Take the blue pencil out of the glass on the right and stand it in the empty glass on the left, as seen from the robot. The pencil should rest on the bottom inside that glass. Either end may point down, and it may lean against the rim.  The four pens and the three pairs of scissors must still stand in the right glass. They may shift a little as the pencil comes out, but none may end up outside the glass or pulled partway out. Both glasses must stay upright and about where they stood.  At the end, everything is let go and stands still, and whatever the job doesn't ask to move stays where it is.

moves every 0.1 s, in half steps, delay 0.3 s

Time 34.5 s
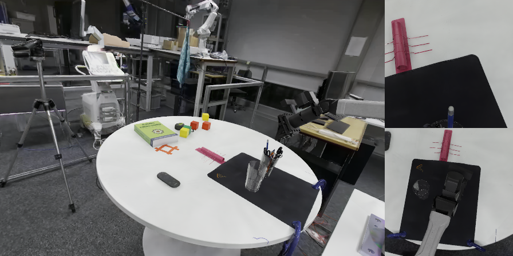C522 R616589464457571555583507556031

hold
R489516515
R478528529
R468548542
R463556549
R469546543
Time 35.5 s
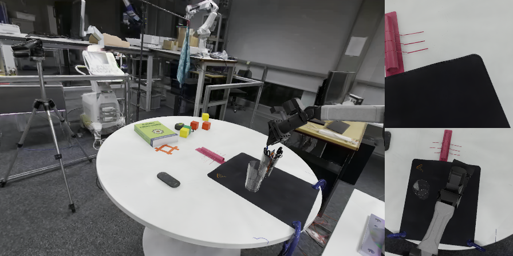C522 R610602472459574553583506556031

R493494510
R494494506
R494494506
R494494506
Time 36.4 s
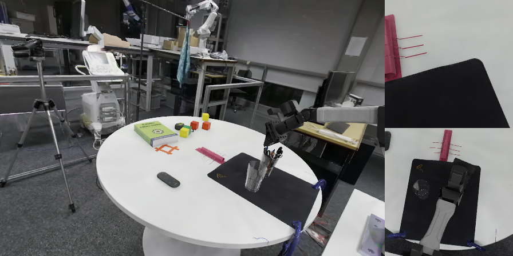C522 R609602474458572555583506556031

hold
R498500499500500500469
R498500499500500500469
R500500500500500500484
R500500500500500500495
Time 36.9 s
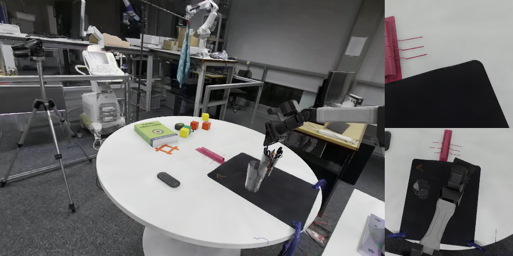C522 R608602475458572555583506556016

R500500500500500500495
R500500500500500500495
R499484504
R498468508
R496444511
R495426515
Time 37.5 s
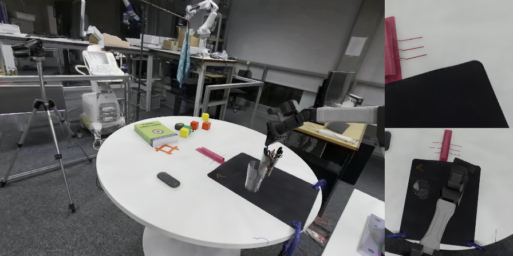C522 R608602475458572555583506556005

R500412515506500506495
R505406512510500509495
R513394504513500511495
R519374500519500514495
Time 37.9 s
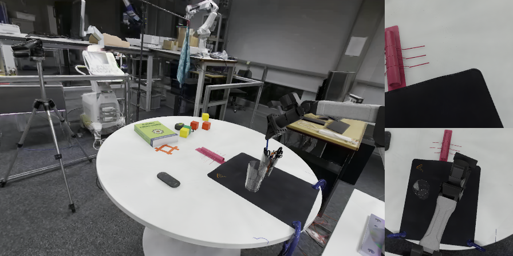C522 R607593477457571556583506556005

R515352492522498517495
R513324485525496521495
R490330446522488517495
R467354407517480514495
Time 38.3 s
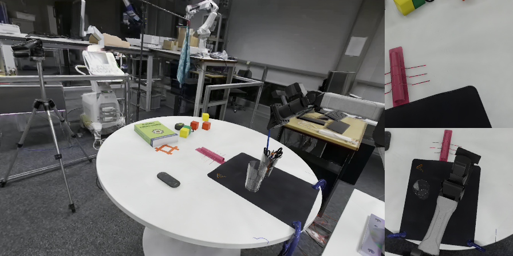C522 R607579480455566560583507555005

R446406373510470509495
R429444355506462506495
R435486349501460503495
R443512356500462500495
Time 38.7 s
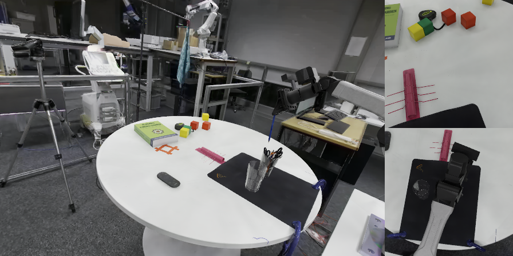C522 R603559472447557563580507560005

R454540370499468497495
R461556378499474497495
R482556412499484497495
R500550441499492497495
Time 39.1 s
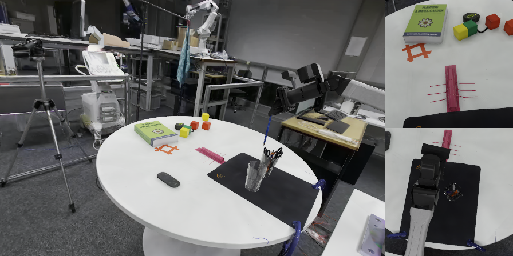C522 R590560451435555553567508574005

R510524468
R519502479
R518486483
R518482485
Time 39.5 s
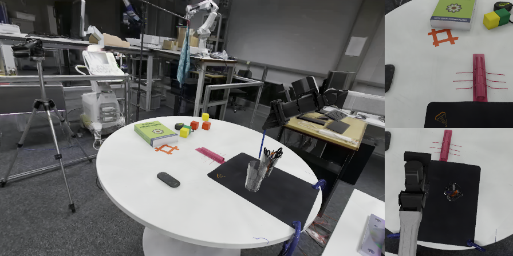C522 R585571441432557546561508579005

R518484485
R516488482
R513488485
R507494490
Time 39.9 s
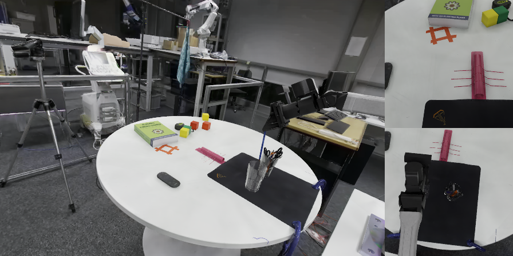C522 R586571441432556547561507579005

R502502494
R499508496
R499508497
R498506499
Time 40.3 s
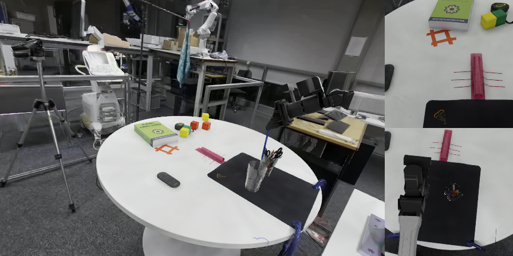C522 R588568440431555548561508579005

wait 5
R496522501
R492540504497500497495
R485574508492500491495
R472596516490500486495
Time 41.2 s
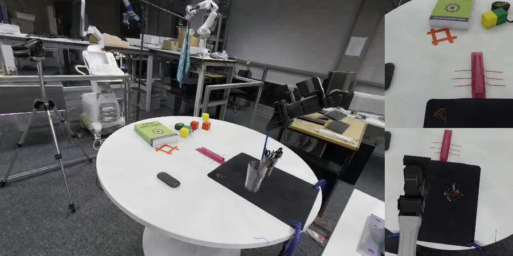C522 R587569439431555548561508579005

R467624519487500481495
R469642519484500478495
R479622514488500484495
R489600509492502491495
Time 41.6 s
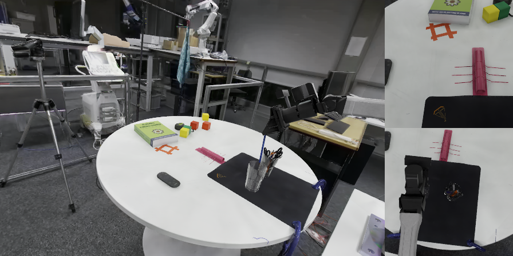C522 R585577440433558546561508579005

R494574504
R497562503
R497552503
R499548502
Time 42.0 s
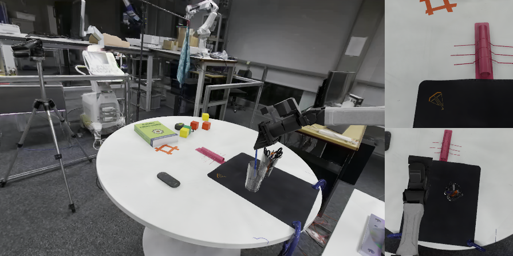C522 R582595442437565543562508578005

R499540502
R499532502
R499528504
R499526504
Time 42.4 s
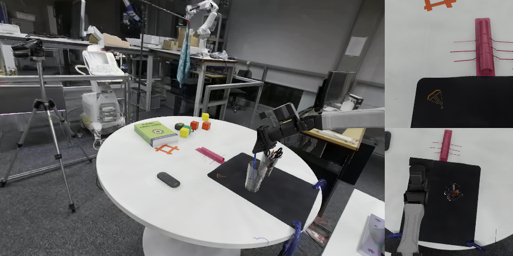C522 R582599442438565543562508578005

R499526504
R499526504
R499524502
R499516502
R499506502
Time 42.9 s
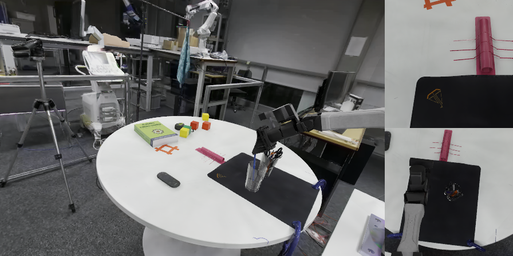C522 R582600442438566543562508578005

hold
hold
hold
R500498500502500501540
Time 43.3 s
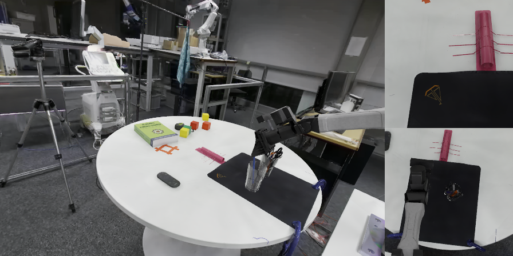C522 R582603442439567542562508578005

R502498501502500501540
R503498499501500498540
R503496499500498500540
R509482492500498500522
R517470487500498500510
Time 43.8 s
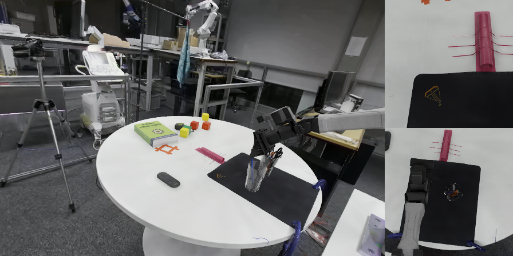C522 R582603442439567543562507578043

R533446475
R544416468
R549390465506498508500
R546380467507498511500
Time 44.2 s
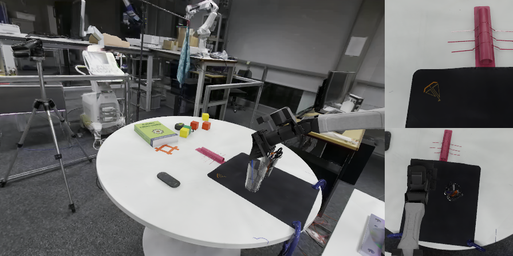C522 R584604441441569541563507578075

R539404470506498508500
R531430476504498506500
R519456487503498505500
R511468491
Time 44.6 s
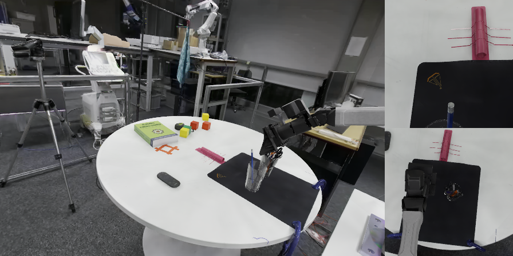C522 R592590436440569542563507578075

R508472494
R508472494
R508472494
R508472494
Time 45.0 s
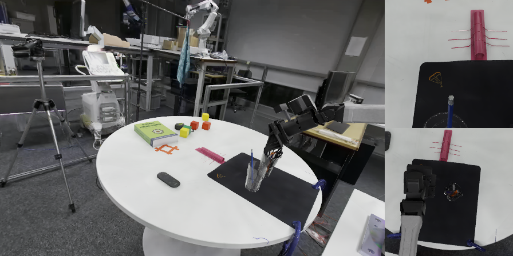C522 R593588435440569542563507578075

R506476496
R503484497
R501498496
R501504498
R501504498
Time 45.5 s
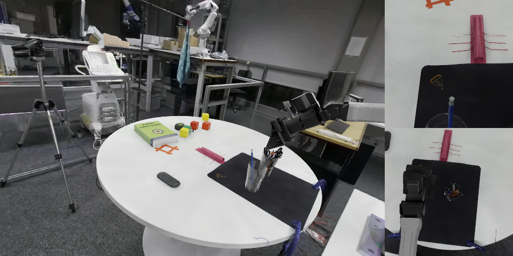C522 R594584434439566543562507578075

hold
hold
hold
hold
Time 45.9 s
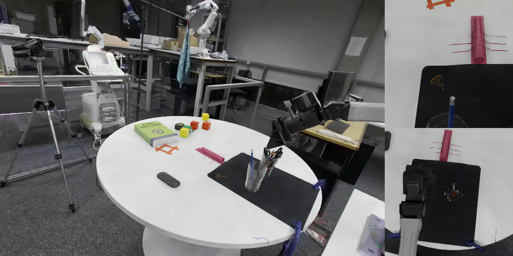C522 R594584434439567542562507578075

hold
hold
hold
hold
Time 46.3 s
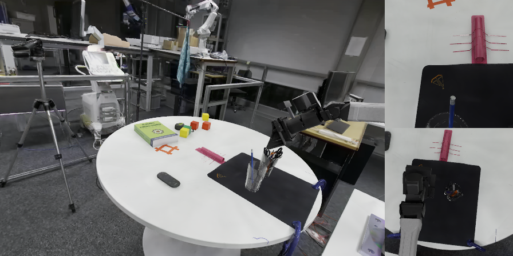C522 R594585434439567542562507578075

hold
hold
hold
hold
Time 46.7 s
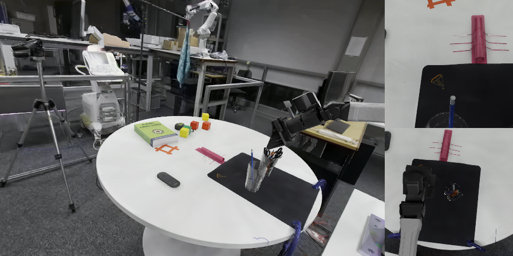C522 R594585434439567542562507578075

done
